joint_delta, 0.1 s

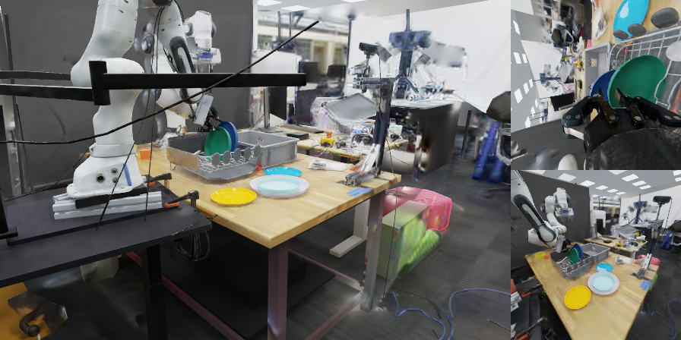R joints 27 18 10 -134 -139 141 65, 530 320 227, 86 15 -49, -47 -11 -87, 36. Camera -220 -1120 476, 53 80 -28, 83 -56 0

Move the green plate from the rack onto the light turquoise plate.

R496523501520493506514501
